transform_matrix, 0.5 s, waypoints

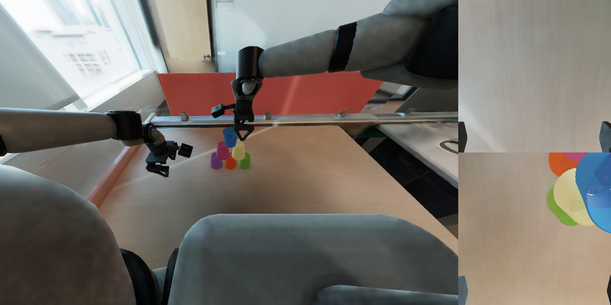R 482 10 317, 4 0 -100, 100 1 4, 89. L 379 299 222, 0 1 -100, -100 1 0, 84. Base. Camera 64 60 628, 69 0 -72, 0 -100 0
right matrix: -0.008 0.999 0.041 0.482 1.000 0.008 -0.005 0.010 -0.005 0.041 -0.999 0.317; gripper: 0.089
left matrix: -0.005 -1.000 0.004 0.379 -1.000 0.005 0.006 0.299 -0.006 -0.004 -1.000 0.222; gripper: 0.084
base: 0.000 0.000 0.000

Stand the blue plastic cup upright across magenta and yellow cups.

right matrix: -0.005 0.999 0.042 0.480 1.000 0.005 -0.006 0.007 -0.006 0.042 -0.999 0.319; gripper: 0.090
left matrix: -0.007 -1.000 0.003 0.379 -1.000 0.007 0.007 0.300 -0.007 -0.003 -1.000 0.222
